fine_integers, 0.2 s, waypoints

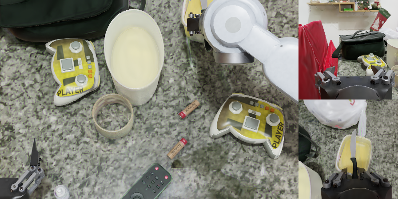R 623 -191 90, 49 -5 -87, -12 -99 -1, 26. L 425 212 124, 96 -14 -25, -14 -99 -1, 90. Camera 146 1 993, 34 -6 -94, -16 -99 0
62301,-19114,8976,30134,-1943,7965,2593,42549,21195,12352,24139,-1839,18704,8980

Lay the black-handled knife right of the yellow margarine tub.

62377,-19499,8987,30037,-1884,7951,0,42549,21195,12352,24139,-1839,18704,8980
